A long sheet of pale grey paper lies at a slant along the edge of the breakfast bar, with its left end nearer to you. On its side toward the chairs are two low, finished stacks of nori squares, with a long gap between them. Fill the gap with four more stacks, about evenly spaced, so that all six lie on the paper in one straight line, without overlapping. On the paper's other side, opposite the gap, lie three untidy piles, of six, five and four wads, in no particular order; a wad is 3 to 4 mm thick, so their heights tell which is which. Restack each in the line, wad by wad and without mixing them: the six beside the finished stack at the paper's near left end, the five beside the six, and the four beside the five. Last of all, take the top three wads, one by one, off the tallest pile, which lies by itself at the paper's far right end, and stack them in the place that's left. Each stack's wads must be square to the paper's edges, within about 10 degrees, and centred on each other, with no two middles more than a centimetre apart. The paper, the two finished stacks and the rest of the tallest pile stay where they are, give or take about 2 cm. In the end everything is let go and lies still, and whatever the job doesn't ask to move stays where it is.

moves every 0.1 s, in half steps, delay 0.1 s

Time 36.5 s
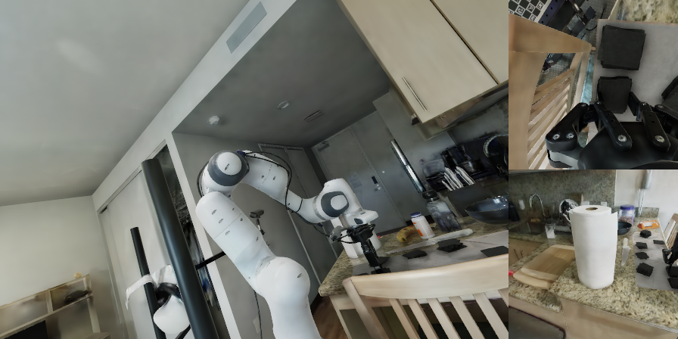C487 R589583447500600499549501587043e492460407

R498496496
hold
hold
hold
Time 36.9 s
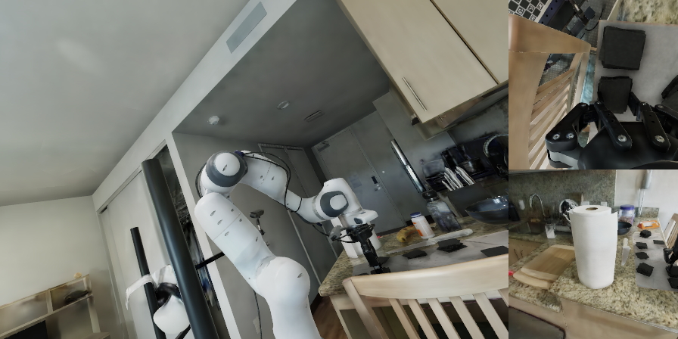C487 R589583447501600500549500587043e491460407

hold
hold
R502500500500500502531
R502500500500500502531
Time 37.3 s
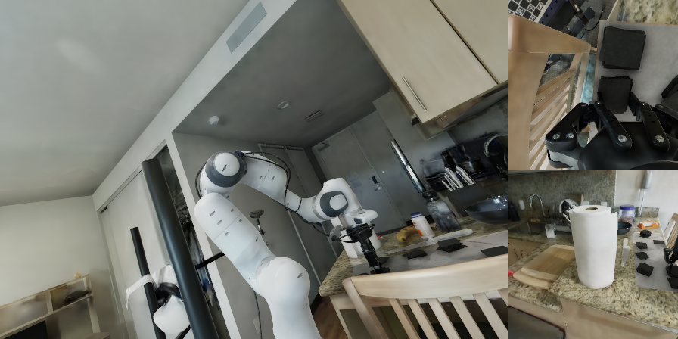C487 R589583447501600500549500587044e491461407

R502492502500500502530
R502484502500500502520
R522474506500494502510
R541466511500486502500
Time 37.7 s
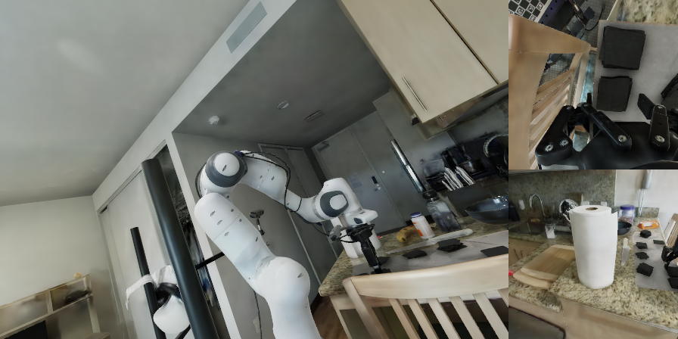C487 R589582447501600500549499587074e491460407

R567468515498482502500
R585478518498482504500
R587494519496484506500
R595506517495484508500
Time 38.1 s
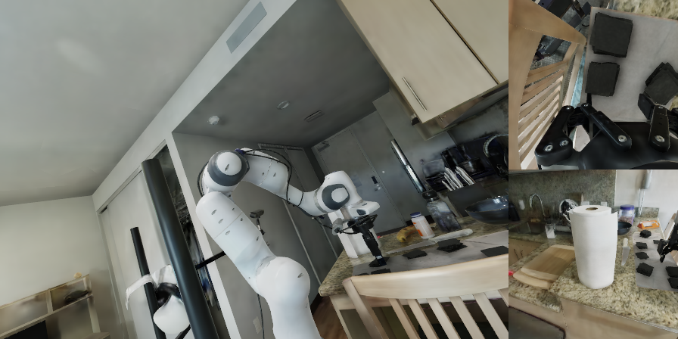C487 R597576449503600503543496590074e494460407

R603512518493484508500
R609512518493484508500
R587512513492488505500
R589516513492486505500
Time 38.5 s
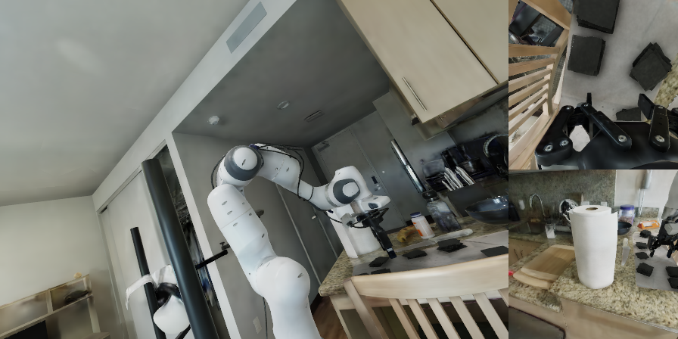C487 R609576452503600503536496593074e506460411

R587518511492486505500
R587516511494484506500
R582522506494484506500
R570526503494484506500
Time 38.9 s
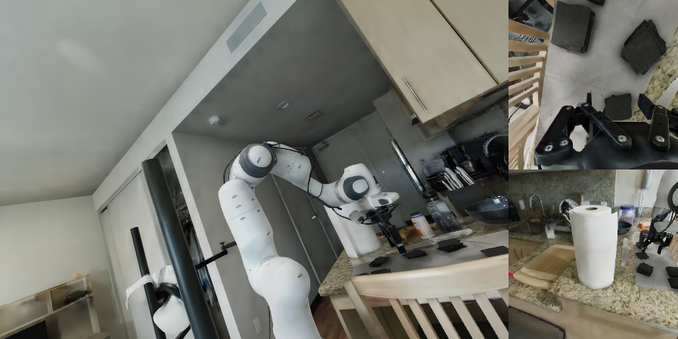C487 R620577455502600503530496595074e516461414

R558528502492486505500
R548526500492488505500
R536526499494488504500
R528524496494488504500
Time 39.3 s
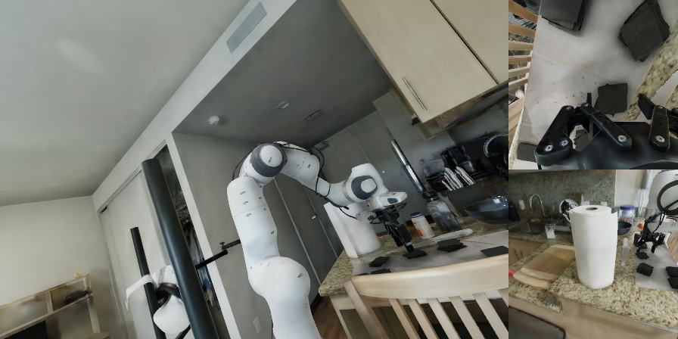C487 R626580456501600503525497597074e523463417

R523526494494486504500
R521524492494488502500
R519524491494490502500
R519524491494494502500
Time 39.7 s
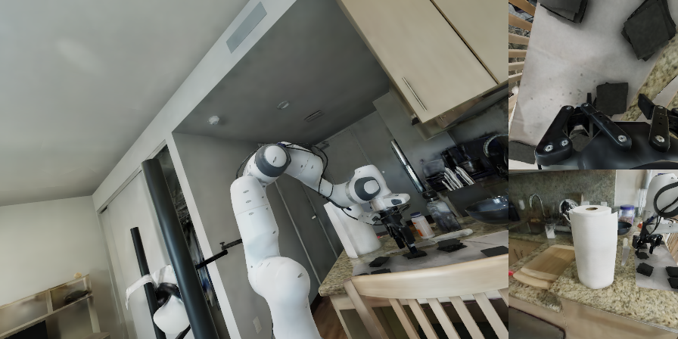C487 R627582457500600502519498598074e527464418

R519520491496496500500
R519516493
R519514493
R519512493
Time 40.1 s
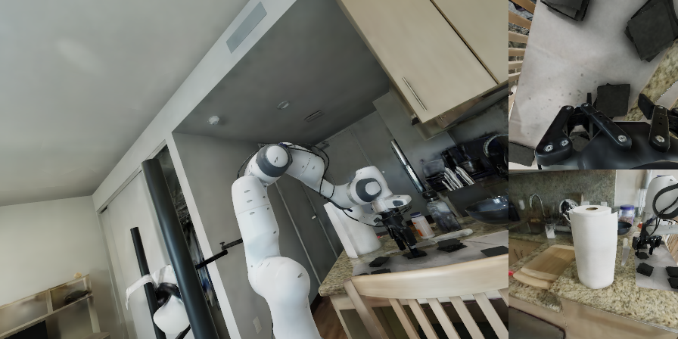C487 R628584457500600502517498599074e528464418

R517512493
R517512493
R517510493
R512508497
R508504501
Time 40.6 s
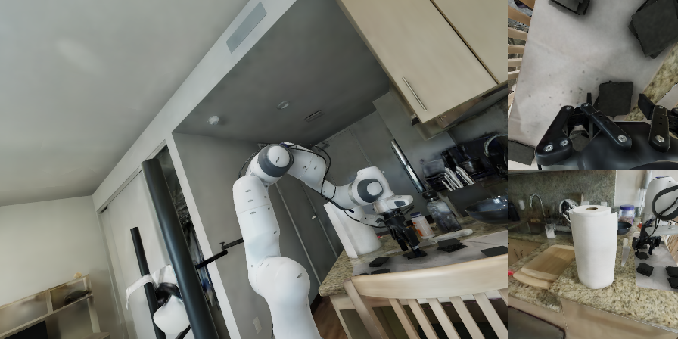C487 R629585456500600501517499599074e529465418

hold
R498498504
R496496502
R496496500
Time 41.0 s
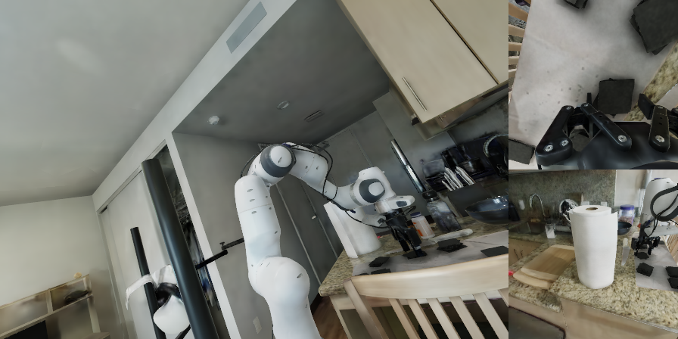C487 R630586456500600500516500599074e530465419

R496496498
R496496498
R496496498
R496496500
R496496500
R496496500
R496496500498502500467
R496498500498502500467
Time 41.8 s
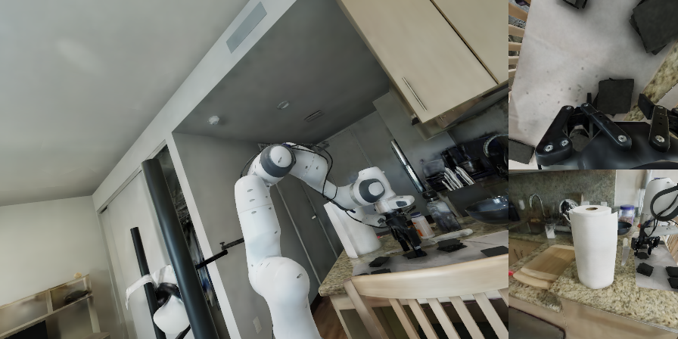C487 R630585456500600500516500599073e530465419

R496498500500502500470
R496500500500502502480
R494500498500500502491
R494502498500500502492
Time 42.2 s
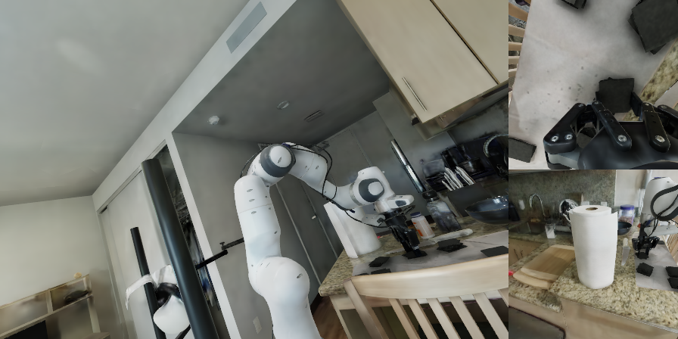C487 R630585456500600500517500599049e530465418

R496492498500500502492
R496484500500500502492
R484466497500508500490
R474450494500516500490
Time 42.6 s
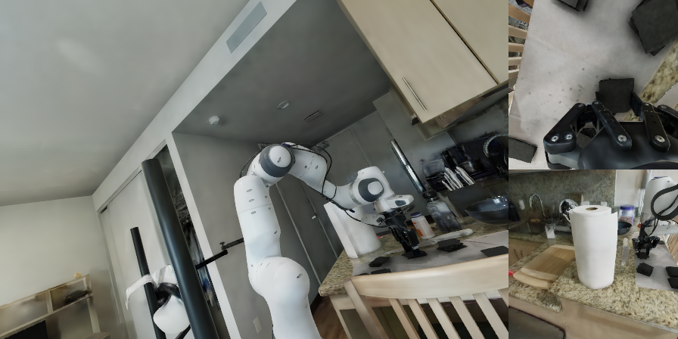C487 R630585456500600500517500599049e530465418

R449450488500520500490
R423456482500522500490
R417470482500518500490
R405482481502518500490
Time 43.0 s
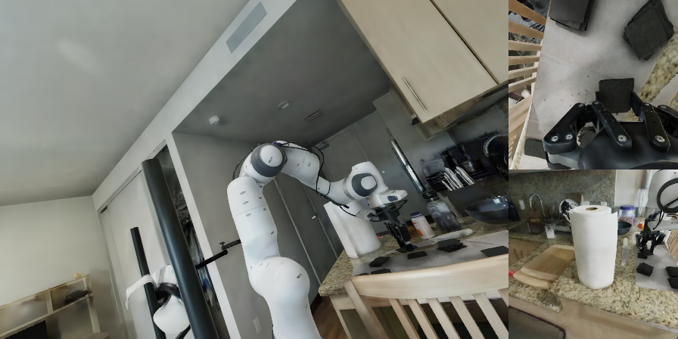C487 R624578454500600499526501596049e522463416

R401490481502516500490
R393496480502518500490
R419498488502514498490
R417498490504514498490
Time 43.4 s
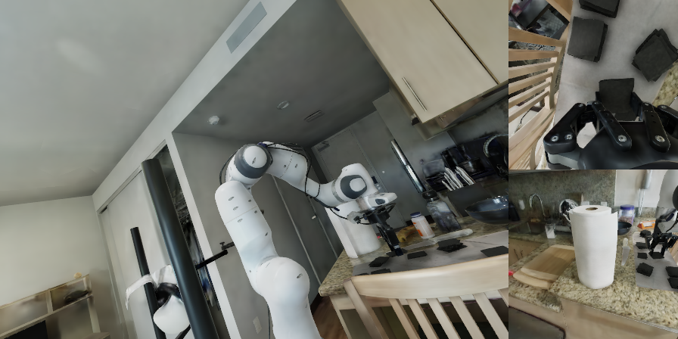C487 R612576450499600498534502594049e511460413

R417498490504516496490
R414500492506516496490
R418502494506518496490
R430504497506516496490
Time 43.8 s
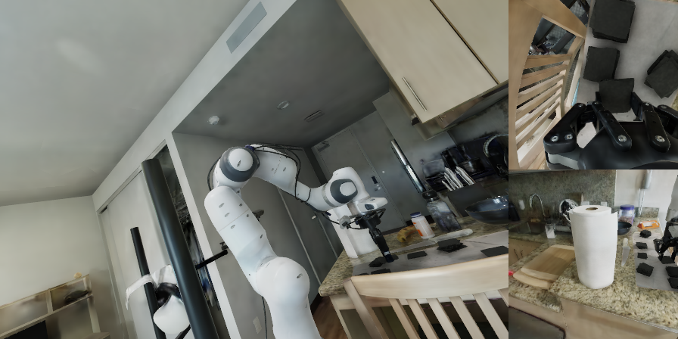C487 R600577447498600497541503591049e500460410

R442504500506516496490
R454504503506514496490
R471502508506510496490
R483506511506510496490
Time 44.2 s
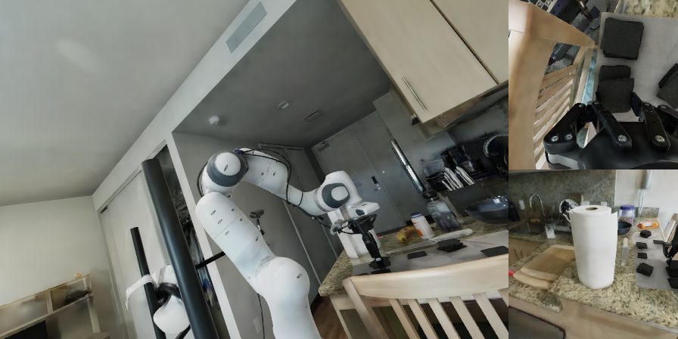C487 R591577444498600497548504588049e492460407

R489510513508510497490
R493516516508512497490
R493518514506514496490
R497518514506510496490
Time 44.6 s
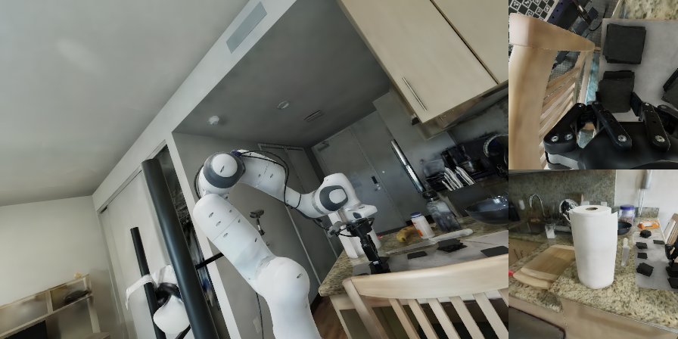C487 R589579444499600497553503585049e489461406

R501518514506506496490
R503512514506504496490
R505508514506502498490
R507504515506502498490
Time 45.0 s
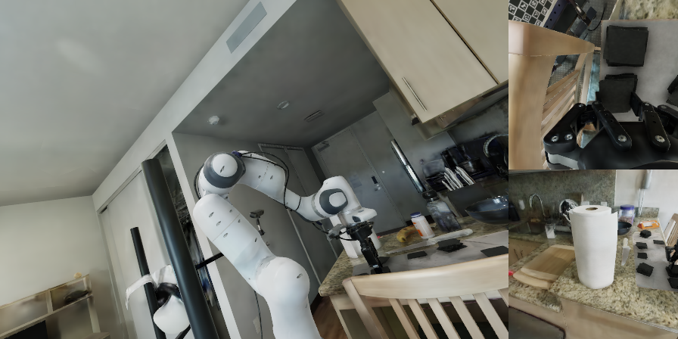C487 R588581444499600497555503583049e489461407

R507502515506502498490
R507502515506500498490
R507502515506500498490
R507504513
R505504508
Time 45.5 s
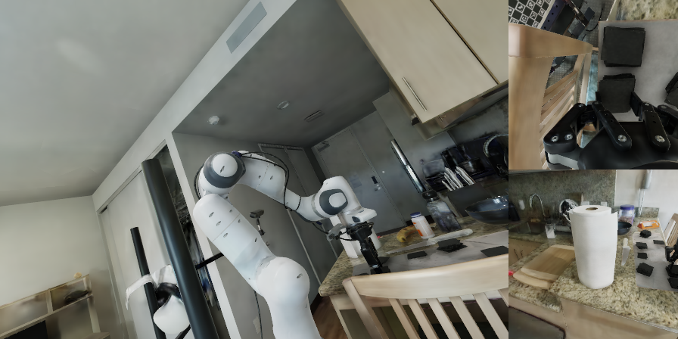C487 R588581445500600499556501583049e489461407

R504504506
R502504502
hold
hold
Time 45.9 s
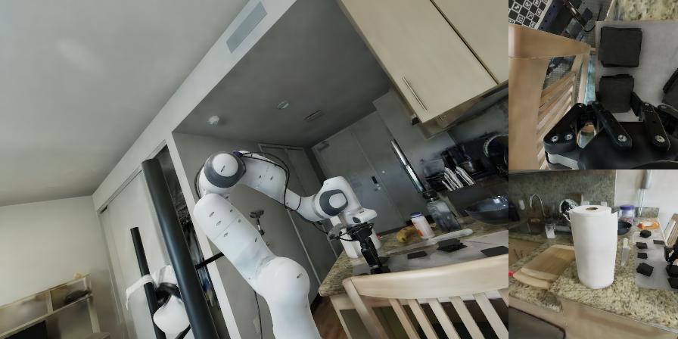C487 R589581446500600500556500583049e490461407

hold
hold
hold
hold
R502498500500502500525
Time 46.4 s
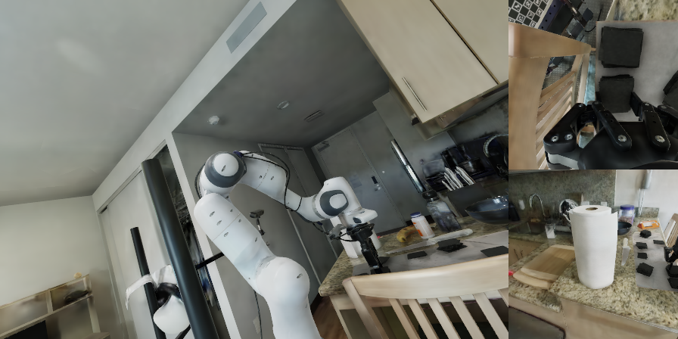C487 R589582446500600500555500583049e490461407

R502498500500502500525
R502490500500502500525
R502480500500500500515
R524476506500502500505
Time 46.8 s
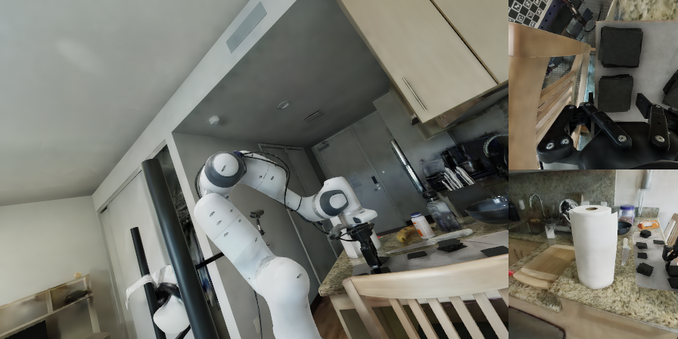C487 R589582446500600500555500583072e490461407

R544472507
R565478511
R583486510
R586496508498502506500
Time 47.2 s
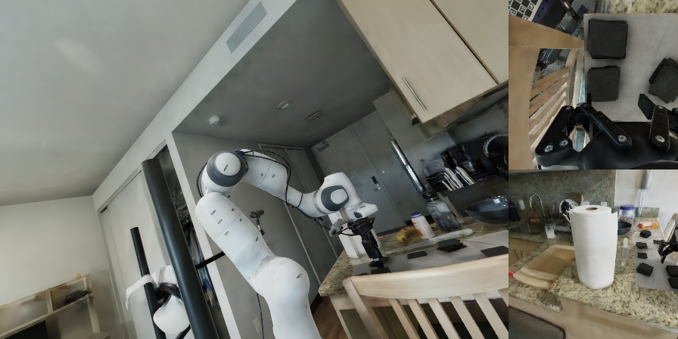C487 R595577448503600502555497583075e493460408

R592504507495502508500
R596506505495500508500
R602506506494500506500
R580504500494500506500
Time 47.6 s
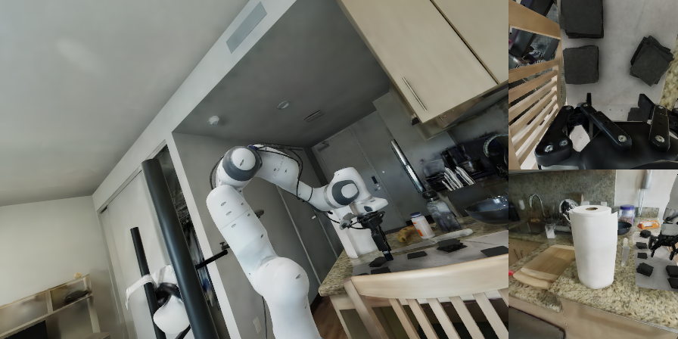C487 R608577452502600503556496582075e505460411

R582508500494500506500
R580510500494500506500
R580510500494500506500
R558510496494498506500
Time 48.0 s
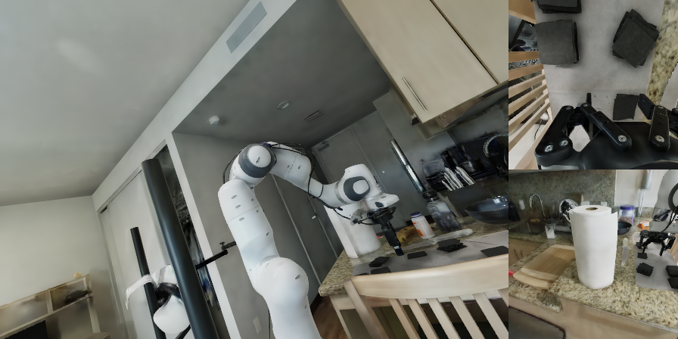C487 R618578454502600503557496582075e515461414

R548516496492498503500
R541518493492498503500
R537518493492500503500
R535516493494500504500
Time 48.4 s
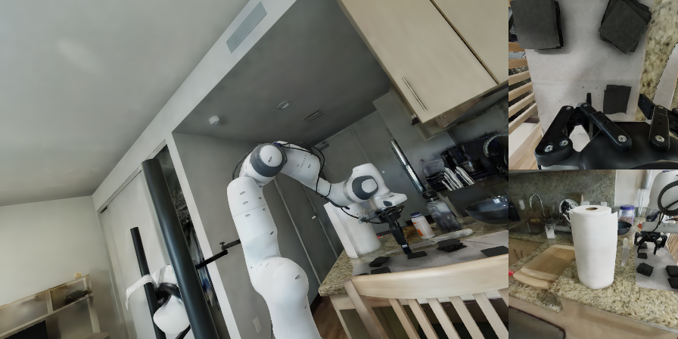C487 R626580455501600503557497582075e524463416

R527516490494500502500
R519516487494500502500
R513516487494500502500
R511516487
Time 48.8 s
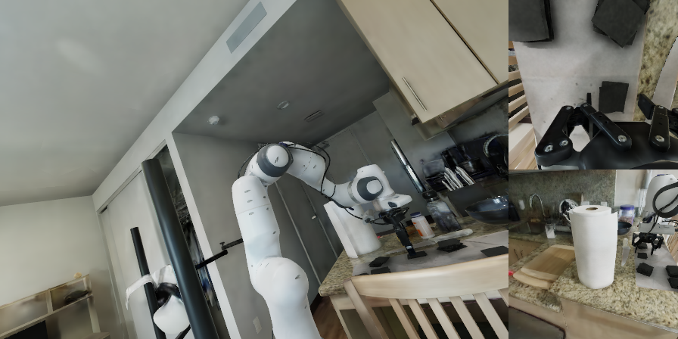C487 R629583456500600503557498582075e528465417

R511516489
R511516489
R511510489
R509506489
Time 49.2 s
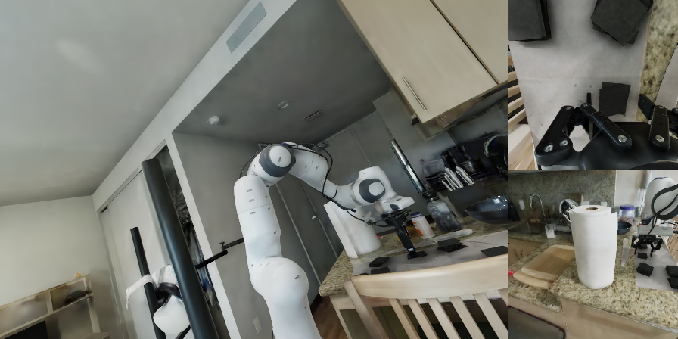C487 R630586456499600502557499582075e530465418

R509502487
R509500487
R509498487
R507498488
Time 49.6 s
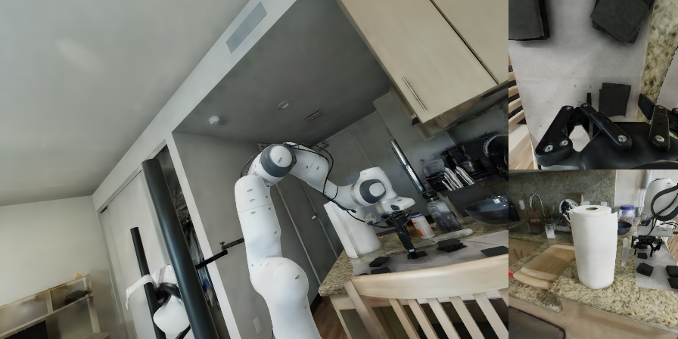C487 R630586456499600502557499582075e531465418

R507500490
R504500494
hold
hold
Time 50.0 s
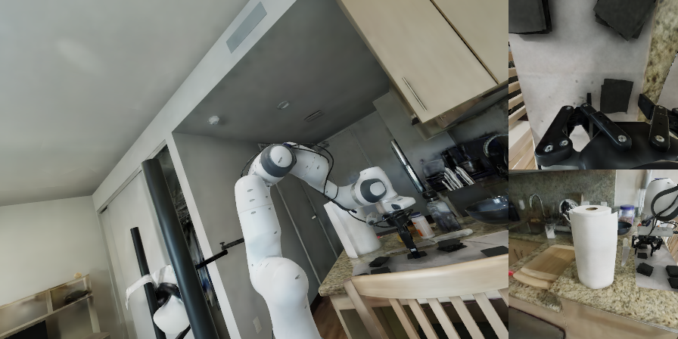C487 R631586454500600500556500583075e531465418

hold
hold
hold
R498500500500502500460
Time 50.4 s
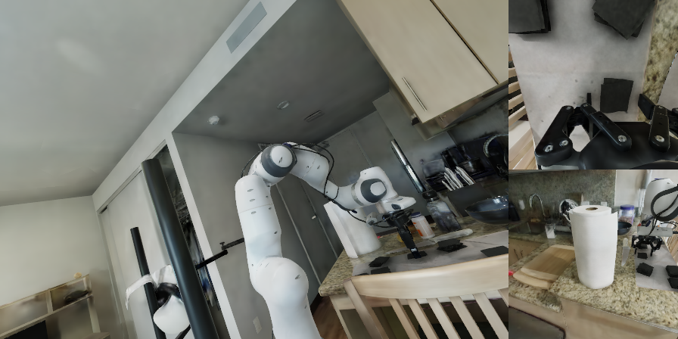C487 R631586454500600500557500582075e531466418

R498500500500502500460
R498500500500500500463
R498500500500500500474
R498500500500500500484
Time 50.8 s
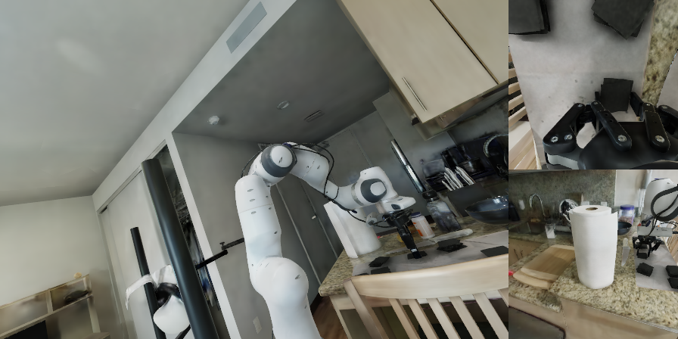C487 R631586454500600500557500582047e531466418

R496500500500500500492
R496494500500500500492
R496486500500500500492
R490468499500498500490
R484450499
R454436493500494500490
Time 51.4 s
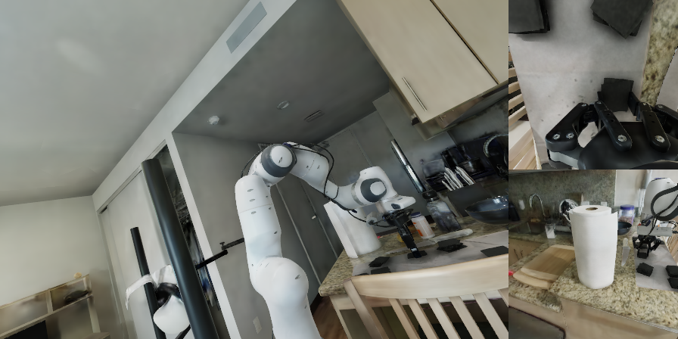C487 R631585454500600500557500582043e530465418

R429426487500494500490
R403440483500492500490
R383458481500492500490
R383474481502492500490
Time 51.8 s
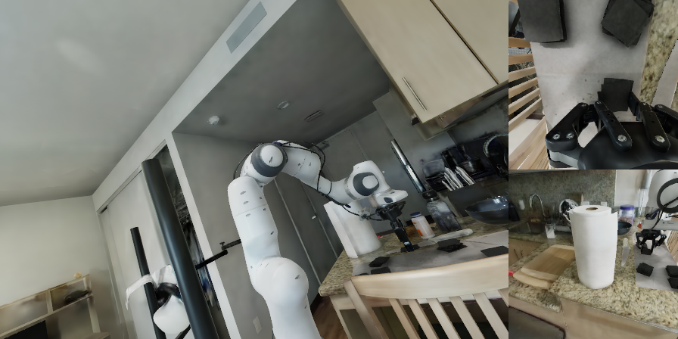C487 R627578453500600499557500582043e524463416

R379484481502492502490
R379490481504492500490
R389492486504492500490
R387492487506492500490
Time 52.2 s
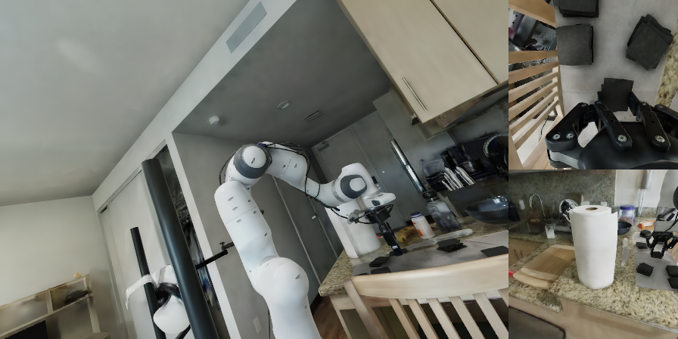C487 R612576449500600498555502583043e510460413

R392494490506492498490
R400494490506492498490
R412498493506492498490
R424500496506494498490
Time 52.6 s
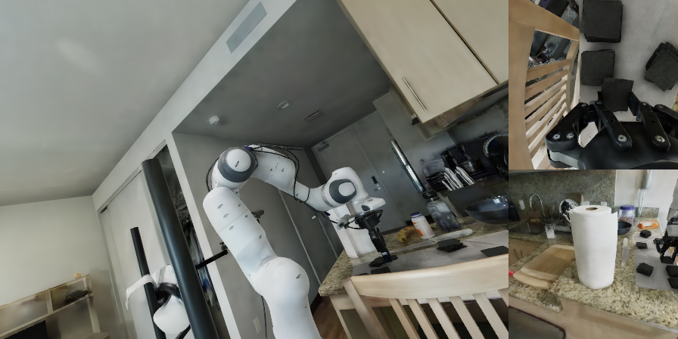C487 R600576447499600497553503585043e499460409

R436502497506494498490
R446502500506494498490
R458506503506494498490
R467508506506494498490
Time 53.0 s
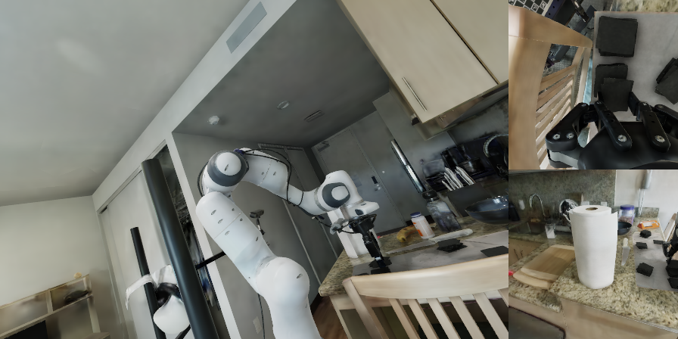C487 R593577445499600497552503585043e492460407

R475512508506494498490
R479514510506494498490
R483514511506494498490
R487514513506494496490
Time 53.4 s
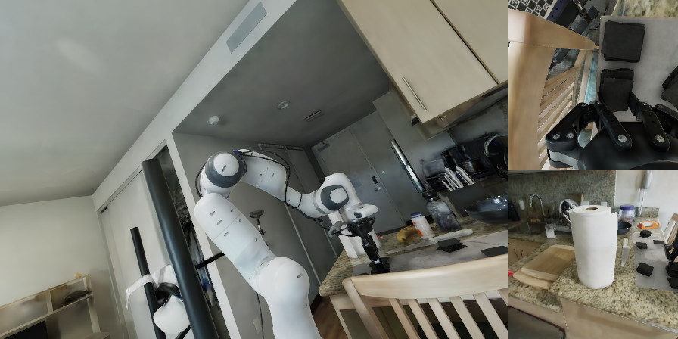C487 R590579444499600497552503586043e491461407

R489510513508494497490
R489506513506496498490
R489504511506496498490
R491502511506496498490
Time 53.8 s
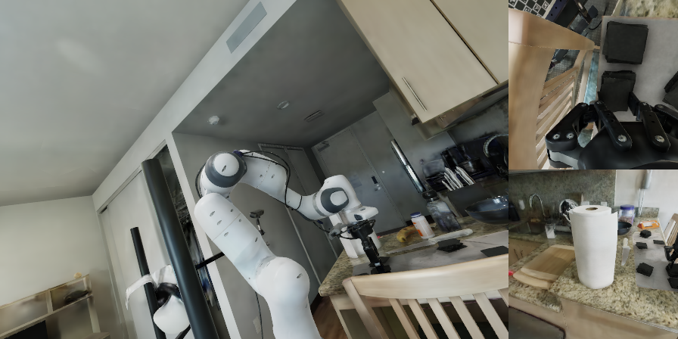C487 R590580444499600497551503586043e491461407

R491500511506496498490
R491500511506496498490
R491500509506498498490
R494498506
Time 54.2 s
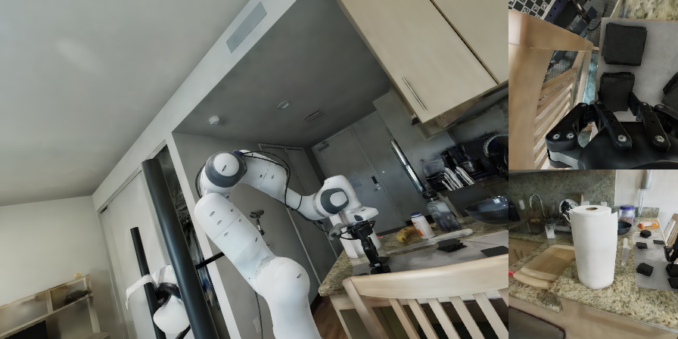C487 R589581445499600499550501587043e490461407

R496496504
R498496500
hold
hold
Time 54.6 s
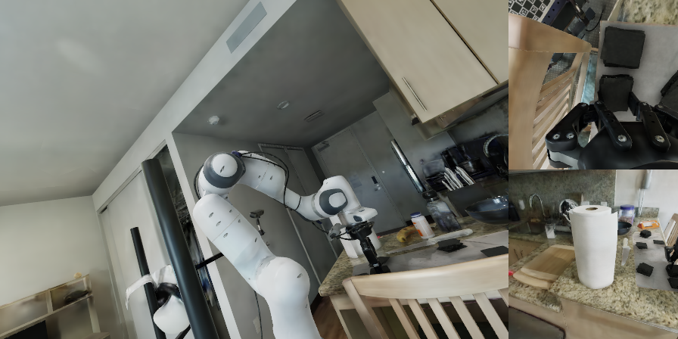C487 R589580446500600500550500587043e489461406

hold
hold
hold
R500502500500500502532
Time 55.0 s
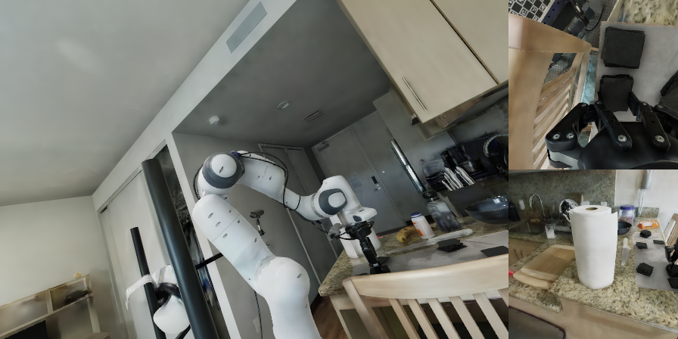C487 R589580446500600500550499587043e489461406

R500502500500500502532
R502494500500500502531
R502486500498500502520
R524480498498502502510
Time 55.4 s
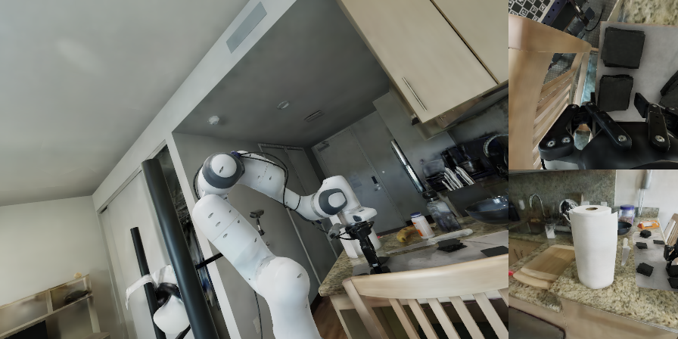C487 R589580446500600500550499587069e489461406

R544476495
R571478491498504502500
R591488485498506504500
R590498481496506506500
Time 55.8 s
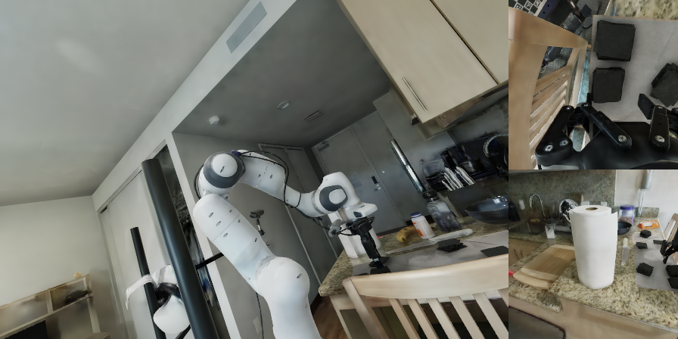C487 R593577447503600502550497586074e491461407

R600506477495506508500
R606508478493504508500
R612508476494504506500
R616508477494504506500
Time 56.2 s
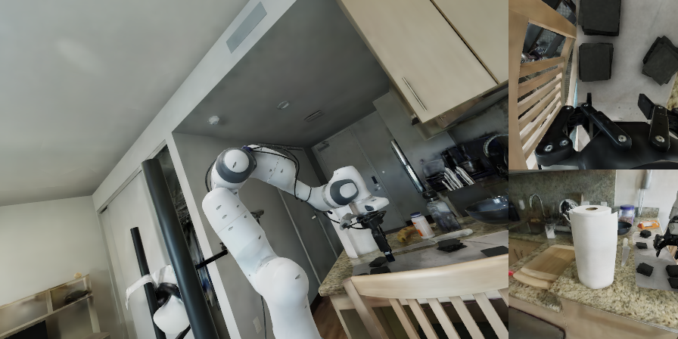C487 R604576446503600503553496585074e499460409

R618510475494504506500
R618510475494504506500
R618510475493504508500
R618510475493504508500
